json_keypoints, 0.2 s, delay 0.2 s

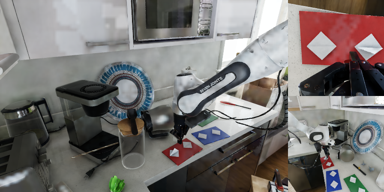R 484 -113 55, 0 2 -100, 35 94 1, 0. Camera 281 533 576, 49 -78 -38, -85 -52 -3
{"arm": {"points": [483.7, -114.8, 175.2, 480.3, -122.3, 55.0, 487.2, -103.6, 55.3]}}

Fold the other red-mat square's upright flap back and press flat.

{"arm": {"points": [483.1, -67.5, 179.5, 478.2, -77.2, 59.5, 486.3, -58.8, 59.4]}}
